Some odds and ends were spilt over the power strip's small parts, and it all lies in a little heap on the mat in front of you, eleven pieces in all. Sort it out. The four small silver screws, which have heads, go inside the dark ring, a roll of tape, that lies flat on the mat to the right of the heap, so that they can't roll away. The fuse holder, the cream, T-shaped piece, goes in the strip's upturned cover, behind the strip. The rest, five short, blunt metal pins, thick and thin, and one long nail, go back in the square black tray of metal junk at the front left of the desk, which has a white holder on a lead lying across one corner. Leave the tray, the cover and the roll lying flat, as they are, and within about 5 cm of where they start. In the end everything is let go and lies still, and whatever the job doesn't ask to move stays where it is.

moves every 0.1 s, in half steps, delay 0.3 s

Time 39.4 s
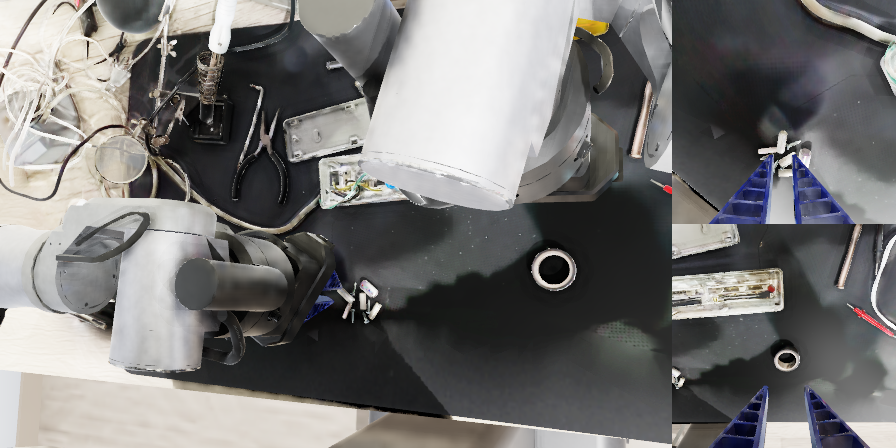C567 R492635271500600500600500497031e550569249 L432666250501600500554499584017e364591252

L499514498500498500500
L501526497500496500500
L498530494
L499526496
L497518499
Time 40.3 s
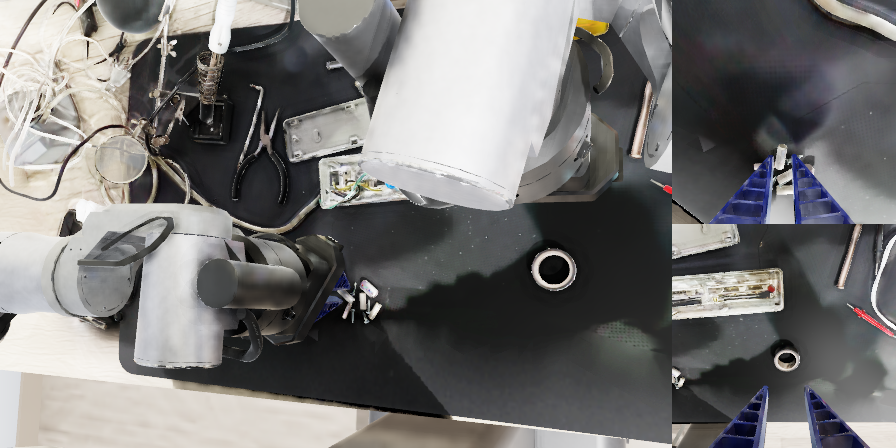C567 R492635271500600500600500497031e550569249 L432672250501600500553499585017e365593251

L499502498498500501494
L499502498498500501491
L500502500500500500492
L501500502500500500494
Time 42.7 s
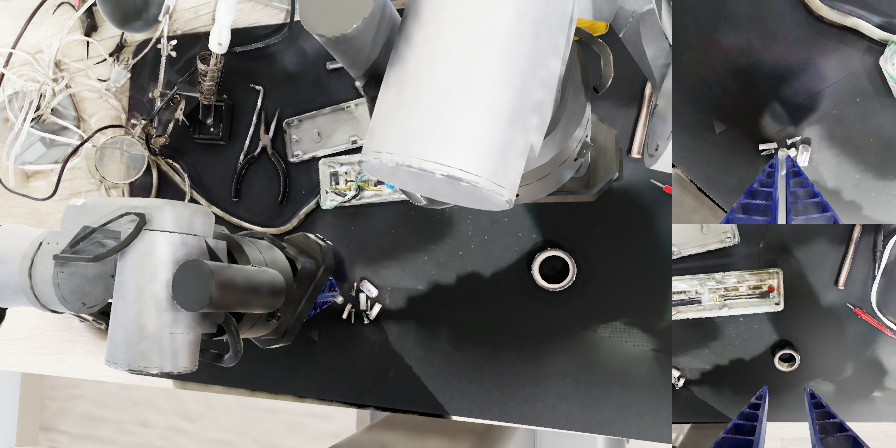C567 R492635271500600500600500497031e550569249 L431664250501600500553500585007e363591252

L435494495
L435492497
L435492497
L434492497
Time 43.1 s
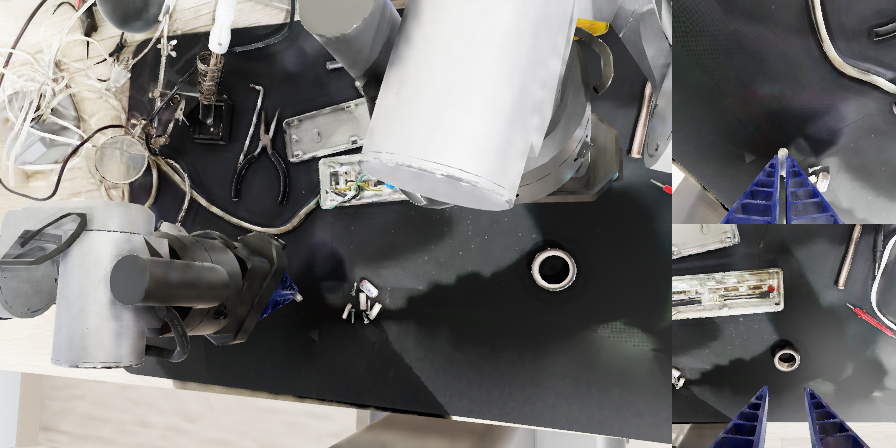C567 R492635271500600500600500497031e550569249 L418663250500600500553500585007e351584248

L433494495500498500500
L434494497
L435494495
L434492497e462448456
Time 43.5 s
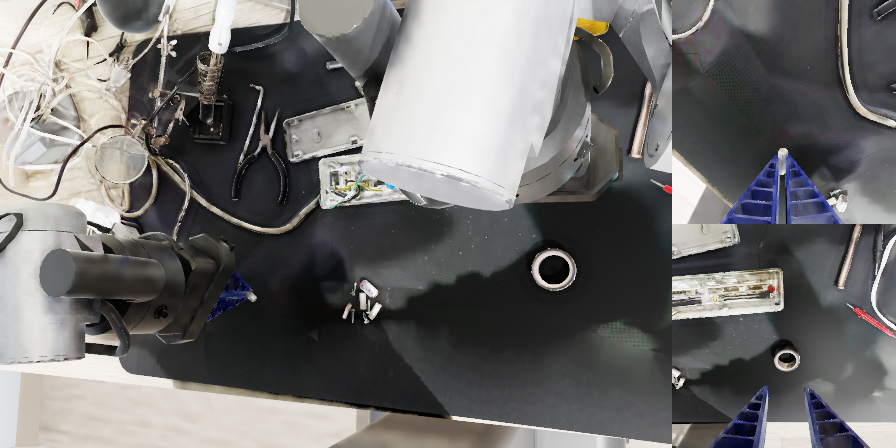C567 R492635271500600500600500497031e550569249 L404661251500600500553499585007e339574242

L434492497e466446457
L434494497
L432496498
L430496498
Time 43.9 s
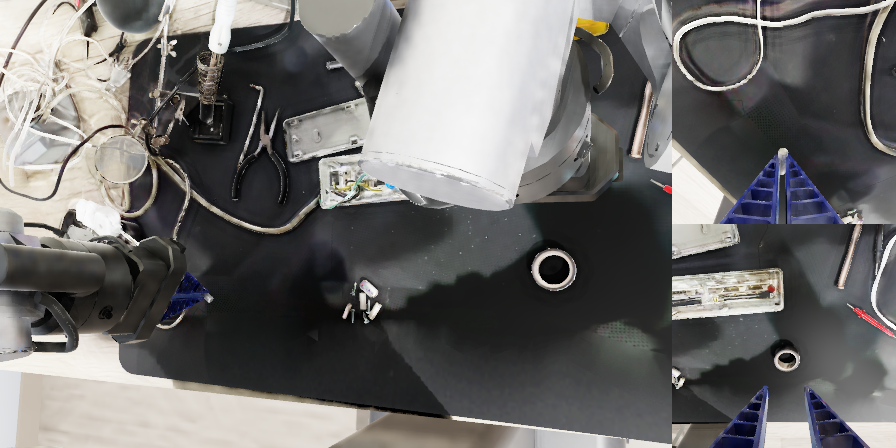C567 R492635271500600500600500497031e550569249 L389659250500600500553499585007e330562234

L431498502
L432500504
L430502505
L428504505
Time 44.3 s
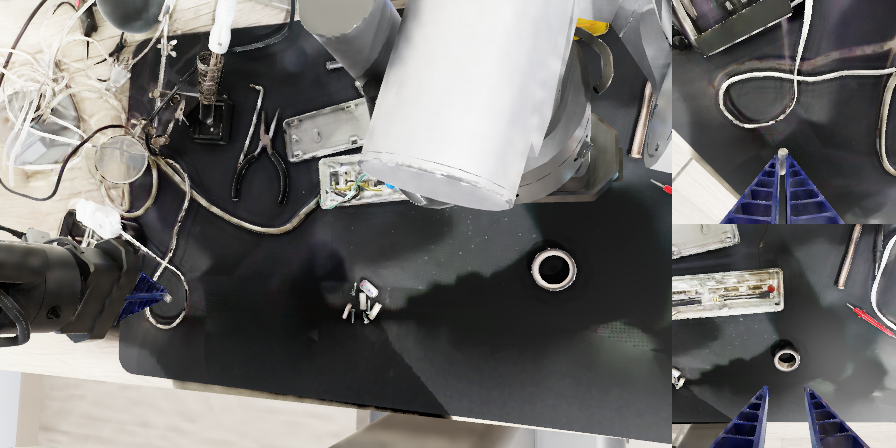C567 R492635271500600500600500497031e550569249 L375658250501600500553499585007e326549227

L429506509
L428508512
L428512512
L430516511499496503500
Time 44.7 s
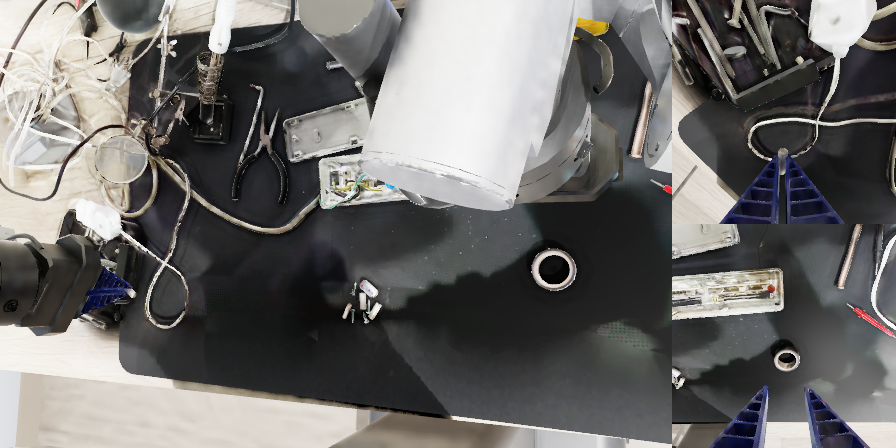C567 R492635271500600500600500497031e550569249 L362658252501600500553499585007e325539224

L442528509
L452540508
L475528500
L489522498
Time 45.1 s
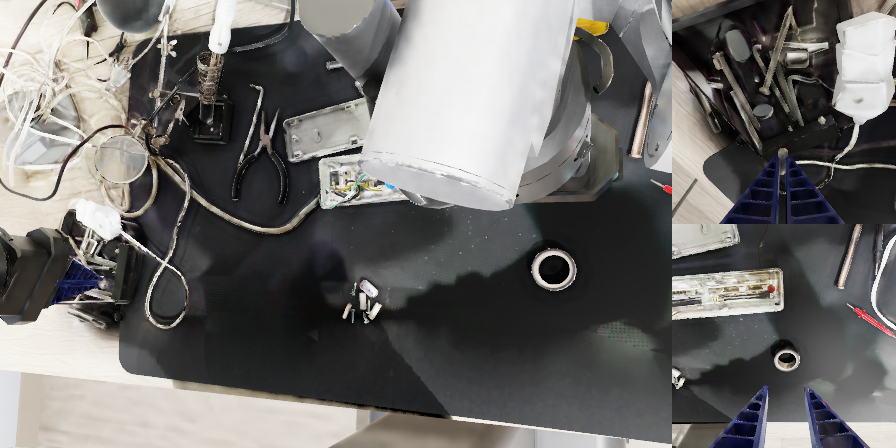C567 R492635271500600500600500497031e550569249 L348661255500600500552500585007e325537223

L499528498
L499520496499500498514
L499508496499500498507
L497494499
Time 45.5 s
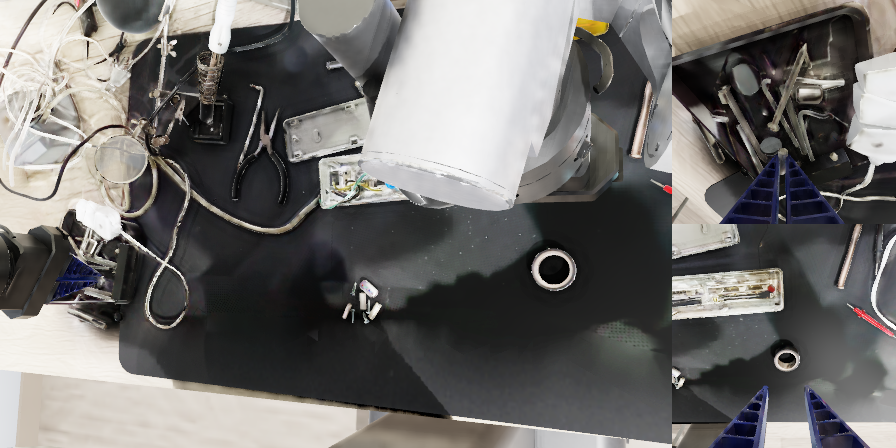C567 R492635271500600500600500497031e550569249 L343667256500600500552500586007e325541223

L499486498
L499464498
L502448499
L501468502
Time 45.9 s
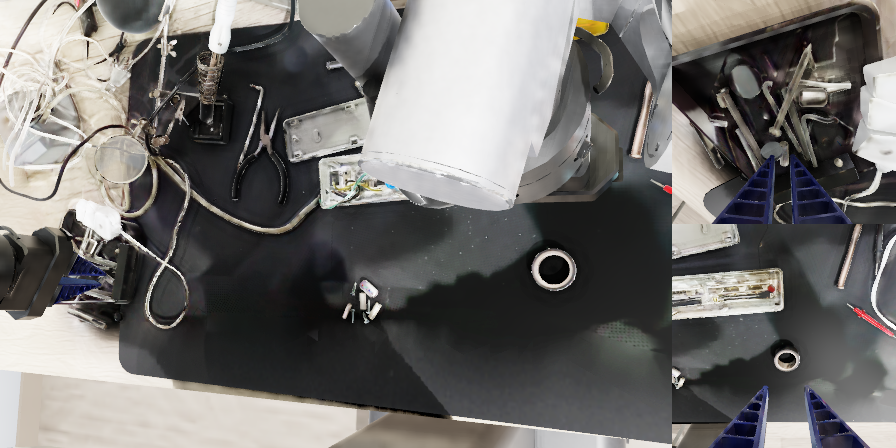C567 R492635271500600500600500497031e550569249 L343667255501600500551500586015e325542223

L503492501
hold
hold
L525498494
